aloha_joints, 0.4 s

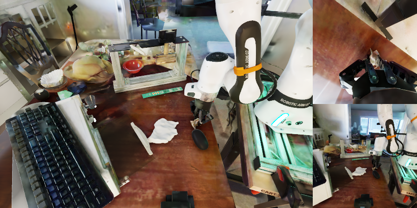R joints 10 32 -6 -165 -14 199 -29, 284 34 18, 0 1 -100, -72 69 1, 29. Camera 335 553 610, 21 -68 -70, -95 -30 0
[0.171, 0.554, -0.106, -2.885, -0.237, 3.471, -0.511, 0.33]

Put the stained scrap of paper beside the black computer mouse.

[0.182, 0.553, -0.106, -2.879, -0.210, 3.466, -0.511, 0.00]
